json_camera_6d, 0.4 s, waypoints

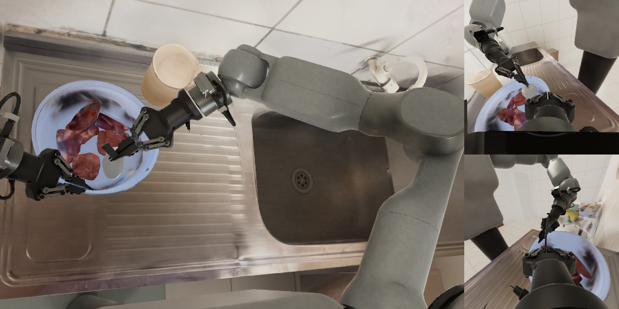R -231 6 786, -82 57 -2, -57 -82 4, 5. L -278 69 781, 47 34 82, -26 93 -25, 5. Camera 1020, 46 -25 -85
{"right": {"position": [-0.231, 0.006, 0.786], "rotation": [-0.003, -0.045, -0.999, -0.569, -0.822, 0.039], "gripper": 0.005}, "left": {"position": [-0.278, 0.069, 0.781], "rotation": [0.846, 0.095, -0.525, -0.257, 0.935, -0.246], "gripper": 0.005}}

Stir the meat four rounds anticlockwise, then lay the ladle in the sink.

{"right": {"position": [-0.232, 0.009, 0.806], "rotation": [0.005, -0.001, -1.000, -0.556, -0.831, -0.002], "gripper": 0.000}, "left": {"position": [-0.278, 0.069, 0.781], "rotation": [0.851, 0.083, -0.519, -0.247, 0.935, -0.256], "gripper": 0.000}}
